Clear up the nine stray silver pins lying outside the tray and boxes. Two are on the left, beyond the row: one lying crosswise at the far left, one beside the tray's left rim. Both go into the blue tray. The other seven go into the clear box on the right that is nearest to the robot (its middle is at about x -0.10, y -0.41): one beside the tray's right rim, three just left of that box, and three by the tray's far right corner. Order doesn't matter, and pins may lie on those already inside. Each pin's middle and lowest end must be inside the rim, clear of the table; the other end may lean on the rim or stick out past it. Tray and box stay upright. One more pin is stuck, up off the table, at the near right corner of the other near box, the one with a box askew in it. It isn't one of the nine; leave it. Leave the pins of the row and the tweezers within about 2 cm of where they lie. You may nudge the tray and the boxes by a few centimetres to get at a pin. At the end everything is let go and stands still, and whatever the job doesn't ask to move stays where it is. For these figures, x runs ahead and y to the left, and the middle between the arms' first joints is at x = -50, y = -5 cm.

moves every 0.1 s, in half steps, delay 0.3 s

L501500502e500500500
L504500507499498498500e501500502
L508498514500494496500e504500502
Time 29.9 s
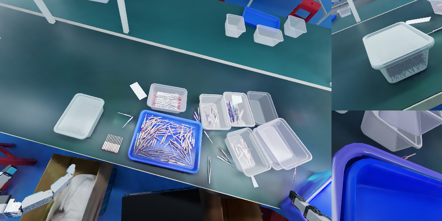C564 R634623231498582557400504491142e652625155 L394632254494535594600500506144e365617183

L515496521499492494500e505502501
L520496525498490492500e506502503
L526494531498486489500e506502503
L529494537496484486500e509502504
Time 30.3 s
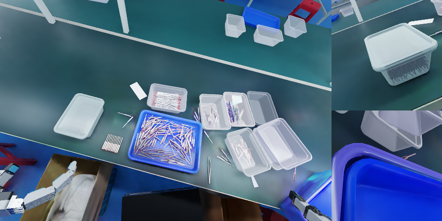C564 R634623231498582557400504491142e652625155 L396632258491536593599496511144e366618184

L532492539495484484500e510502508
L537490543494482482500e510500508
L540490544491480480500e512500509
L543488544489478478500e513500511
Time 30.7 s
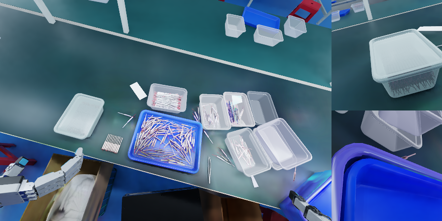C564 R634623231498582557400504491142e652625155 L403630266484540590596486524144e368618185

L546486547488478477500e512500509
L550488545486478473500e513500511
L553486546484476472500e515500510
L554486545481476472500e514500512
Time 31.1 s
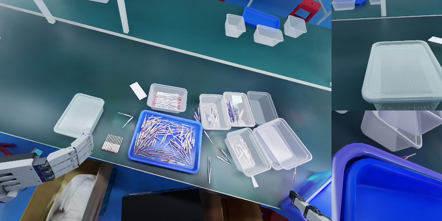C564 R634623231498582557400504491142e652625155 L411628275477550584588474539144e370618187

L553486543480476470500e514498512
L554488540479476468500e513498511
L556490536476476468500e513498511
L557490534475476466500e514498512
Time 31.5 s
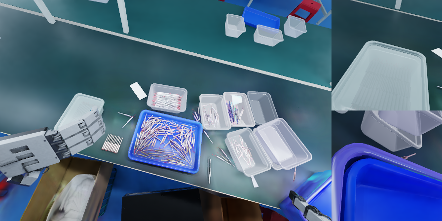C564 R634623231498582557400504491142e652625155 L423624286476568569569462562144e374618190

L556492532472478465500e515498514
L555494530471478466500e515496514
L554496528472476468500e513496513
L554500524471478466500e512496512
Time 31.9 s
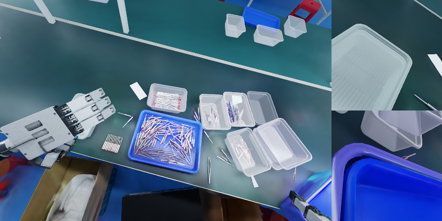C564 R634623231498582557400504491142e652625155 L435622293485586549546462581144e377617192

L550502522471478466500e513494513
L546504519470478469500e513494513
L544508516471480471500e513494513
L541510515472478472500e510494513
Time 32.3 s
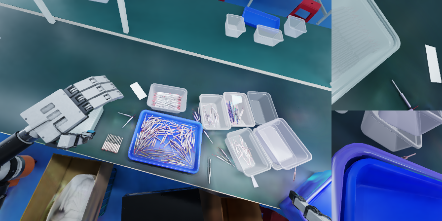C564 R634623231498582557400504491142e652625155 L446622299502596526521474594144e379616195

L539512512470478473500e510494513
L533514508473480474500e510494513
L528516509476480479500e509494511
L528518504476480479500e507492512
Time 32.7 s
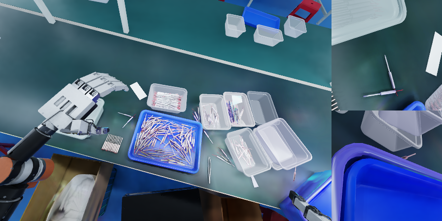C564 R634623231498582557400504491142e652625155 L454624301519598508503491600144e381615197

L522516506480480482500e508494509
L515520505482480485500e506494510
L513520502482482485500e506494510
L510518501483482487500e505494509
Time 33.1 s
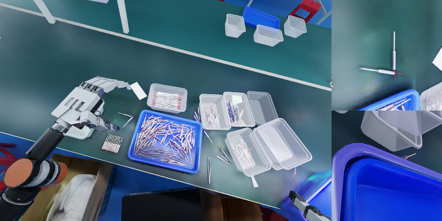C564 R634623231498582557400504491142e652625155 L459628303536593495485511598144e383613200

L507516500487484489500e505494509
L507514500488486491500e504496507
L503514501490486494500e504496507
L502512499494490494500e503496505
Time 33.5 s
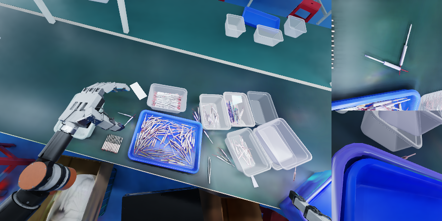C564 R634623231498582557400504491142e652625155 L461631303545589490476523594144e384612201

L500510500495492496500e501498502
L498508501496494498500e502498503
Le501498502
Le501500502
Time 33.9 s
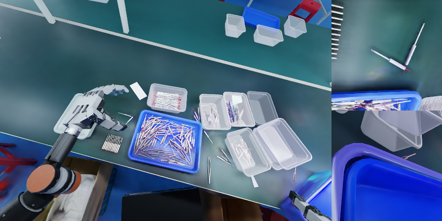C564 R634623231498582557400504491142e652625155 L461634304550586488469530590144e385612202

hold
hold
hold
hold
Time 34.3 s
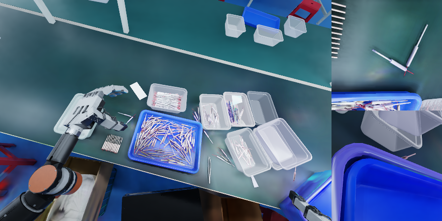C564 R634623231498582557400504491142e652625155 L462634304551586488468531590144e383611203

L495504480501506513469
L491508461502512527469
L491508454501514530492
L491510454500514528489
L491512454502514527481
L491514454503514528489
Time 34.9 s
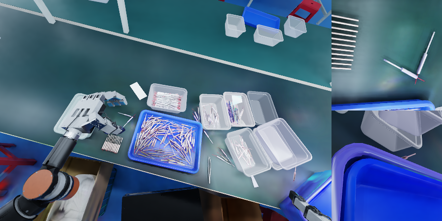C564 R634623231498582557400504491142e652625155 L460636297535593486470525592107e379608204

L491520454501514530486
L492522456501514530492
L492538458502512527500
L494554462502512522500
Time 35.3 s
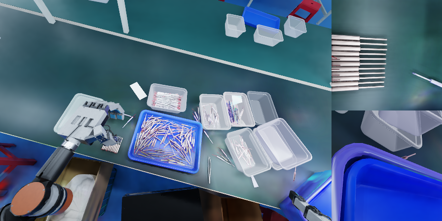C564 R634623231498582557400504491142e652625155 L458640287512598485475518595079e374603205

L497536479499506514500
L499508494e499494505
hold
hold
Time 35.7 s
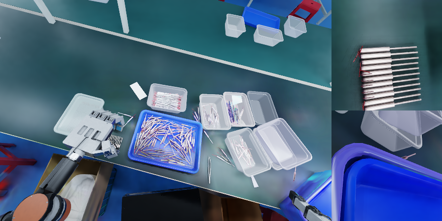C564 R634623231498582557400504491142e652625155 L456648280495599485479514597071e372602205

hold
hold
L502502499
L502504499
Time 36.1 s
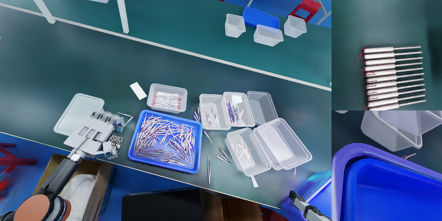C564 R634623231498582557400504491142e652625155 L456648280495599485479513597071e373602205

L500506500
L500504500
L500504500
L500504500
hold
L500502500
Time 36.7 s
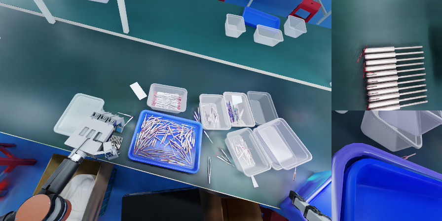C564 R634623231498582557400504491142e652625155 L456649280495599485479513597071e373602205

L500504500
L500506500
L500506500
hold
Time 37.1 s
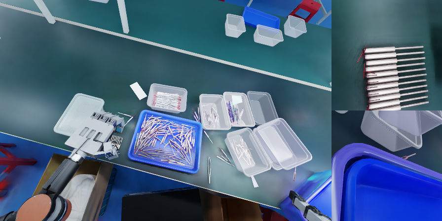C564 R634623231498582557400504491142e652625155 L456649280495599485479513597071e373603205

L502502499
L502504499
L500506500
L500506500
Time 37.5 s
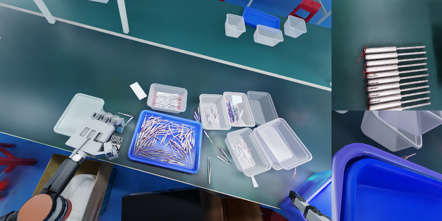C564 R634623231498582557400504491142e652625155 L456650280495599485479513597071e373603204

L500504500
L500504500
hold
L500504500
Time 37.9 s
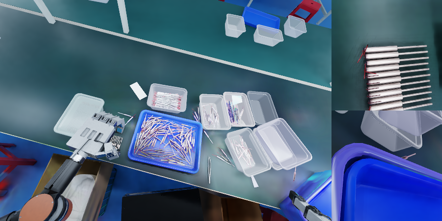C564 R634623231498582557400504491142e652625155 L456651280495599485479513597071e373603204

L501504502
hold
L500504500
L500506500
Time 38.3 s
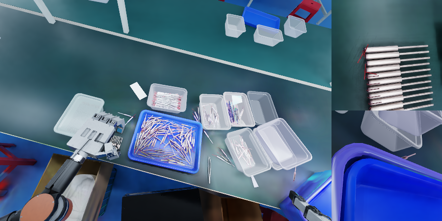C564 R634623231498582557400504491142e652625155 L456652280495599485479513597071e373604204

L500506500
L500504500
L500500500
hold
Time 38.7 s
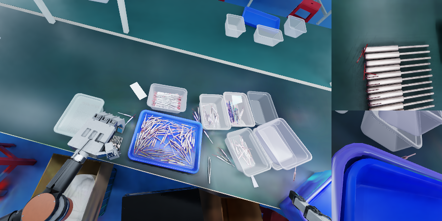C564 R634623231498582557400504491142e652625155 L456652280495599485479513597071e374604204

L500500500
L500498500
L500496500
hold
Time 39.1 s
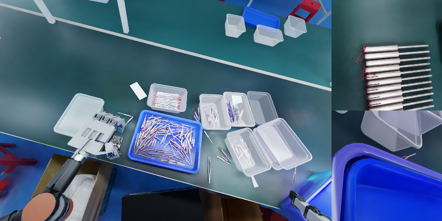C564 R634623231498582557400504491142e652625155 L456652280495599485479513597071e374604204

hold
hold
hold
L493484492500490504540
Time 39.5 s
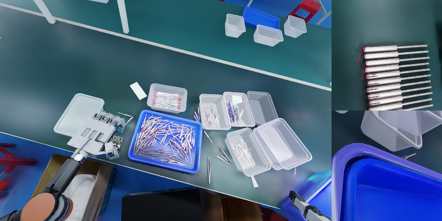C564 R634623231498582557400504491142e652625155 L456652280495599485479514597071e374604204

L484466484501478509540
L495488487500488504526
L504516495500498500509
L500520500
L500512500
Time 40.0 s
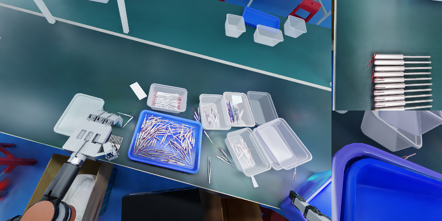C564 R634623231498582557400504491142e652625155 L454649278492599485470512595114e375604205

L503506498
L509502495
L531500489
L552498481
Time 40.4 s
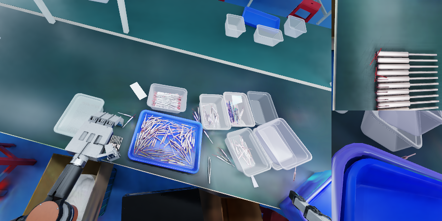C564 R634623231498582557400504491142e652625155 L455651278492599485470512595115e377606204

L540498485e529504510
L519500493e512498509
L504500500
hold
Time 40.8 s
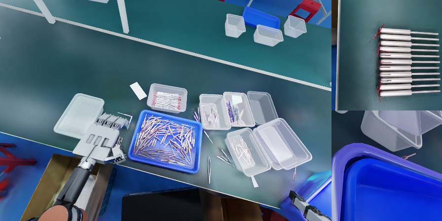C564 R634623231498582557400504491142e652625155 L462651275492599485470512594115e382607205

L500498500
L500496500
L497486502
L492476502
L504460535502502499495
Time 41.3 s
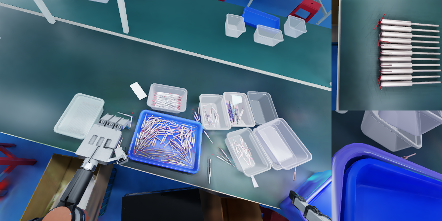C564 R634623231498582557400504491142e652625155 L462651275492599485470512595115e383607206

L517446569506504499495
L524452588510502497488
L526466594510502497492
L524480595510502497485
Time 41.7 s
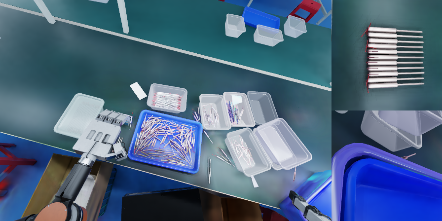C564 R634623231498582557400504491142e652625155 L463643282492599487471511595112e384603210

L525490597511502498485
L514498555
L503498512
hold
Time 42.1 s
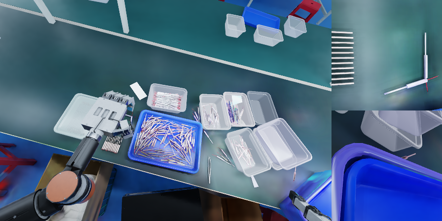C564 R634623231498582557400504491142e652625155 L469639303494600494473504596080e391600215

hold
L490508476497504502540
L479516449493508504540
L475524443492508507525
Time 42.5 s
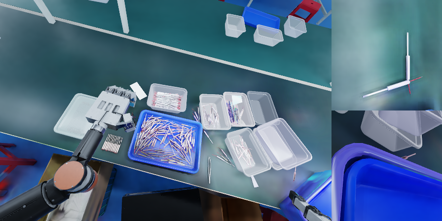C564 R634623231498582557400504491142e652625155 L469639305494600495473503596082e392599216

L475526443492508507509
L479534449493508504500
L479544457493508504500
L488536472497504502500
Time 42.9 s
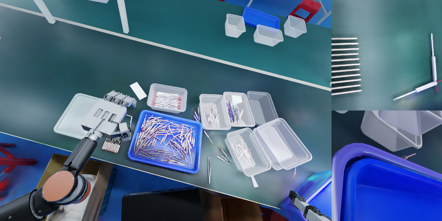C564 R634623231498582557400504491142e652625155 L464644292489599490480508598127e385600213

L496526486
L499518487
L498512485
L500508484
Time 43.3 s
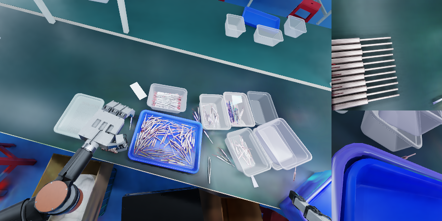C564 R634623231498582557400504491142e652625155 L462650287488599488482510598127e381602210

L499506482
L499508479
L500510477
L501508462501498497500
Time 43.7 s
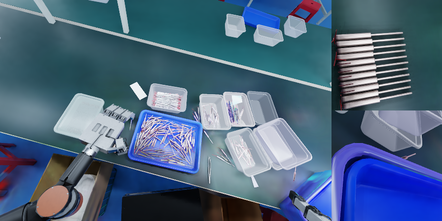C564 R634623231498582557400504491142e652625155 L462652284488599488482510598128e380603208

L501508451504498495500
L500506444502500496495
L499504443498500497500
L498502441495498496500
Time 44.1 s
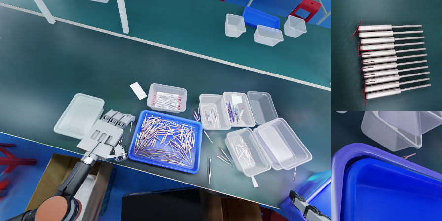C564 R634623231498582557400504491142e652625155 L462653276490599490481508598131e378606204

L497500439
L499500459497500499500
L499502479497502499505
L499498491
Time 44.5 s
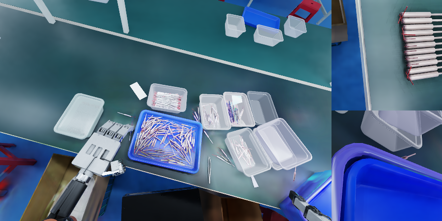C564 R634623231498582557400504491142e652625155 L462653263493599488480510598127e375609199

L500496496
L499484498e498482520
L500474500e496476525
L511464535502492503488
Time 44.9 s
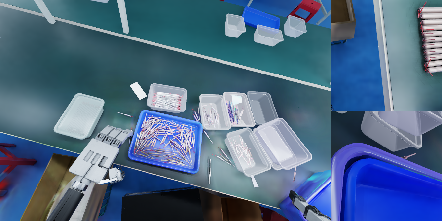C564 R634623231498582557400504491142e652625155 L462652261493599487481511598129e375608200

L524458567503482505489
L533468583506478503484
L536484588508478505485
L534500589506478506469
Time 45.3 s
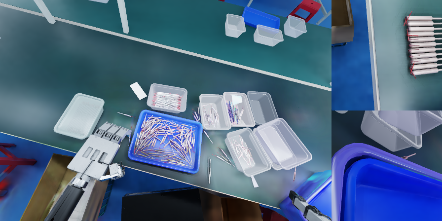C564 R634623231498582557400504491142e652625155 L463646268491599488474510596114e380606205

L536508588506478506475
L520506549504486502500
L506500510500496500505
hold
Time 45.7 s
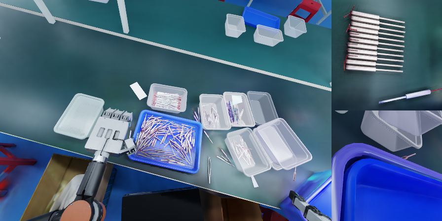C564 R634623231498582557400504491142e652625155 L471645289488599491457503590066e397607211

hold
hold
hold
L501488474487498510540
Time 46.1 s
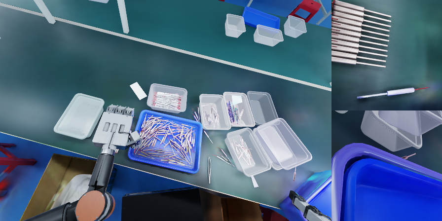C564 R634623231498582557400504491142e652625155 L471646289488599491456503590068e404606212

L503478447475498520540
L512486442472498516530
L510502443472498516514
L507514465485498509507e538522478
L506520490e520534467
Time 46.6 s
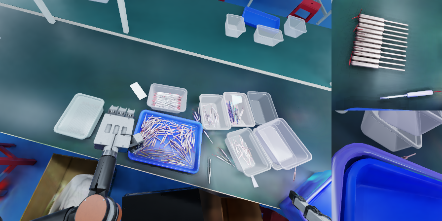C564 R634623231498582557400504491142e652625155 L471644279476593473453513587115e409606212

L500524488
L500514488
L499506482
L497504476e500522477
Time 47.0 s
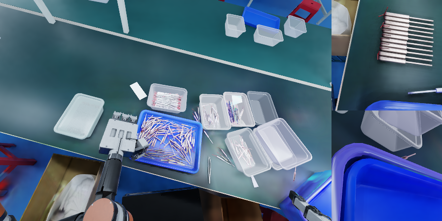C564 R634623231498582557400504491142e652625155 L472647276474592469452515587118e413608210

L495502464e496528470
L492504451
L489504451500502500500
L489502451
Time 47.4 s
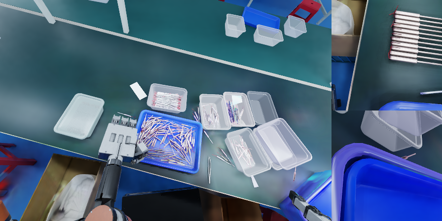C564 R634623231498582557400504491142e652625155 L471647269474592470452515587121e412612206

L488502449500504500500
L488502449
L488504449498504501500
L488504449
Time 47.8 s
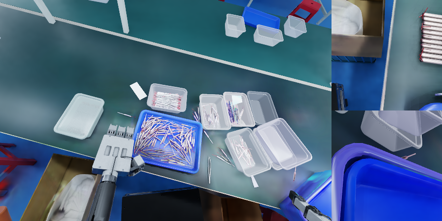C564 R634623231498582557400504491142e652625155 L468647259474592471454515588123e409616201

L487502450500504500500
L487502450500506500500
L493500469
L498498489
